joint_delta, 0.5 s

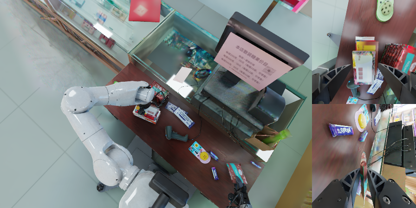R joints 5 -4 -75 -91 -29 -8 -42, 326 -376 85, 72 49 -49, 40 28 87, 14. L joints -44 -24 69 -112 142 -40 46, 332 327 176, 0 -1 -100, 97 26 0, 82. Camera 111 84 1276, 24 18 -95, 60 -80 0

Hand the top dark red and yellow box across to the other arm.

R376391513553592535404540 L551491488505493504457463
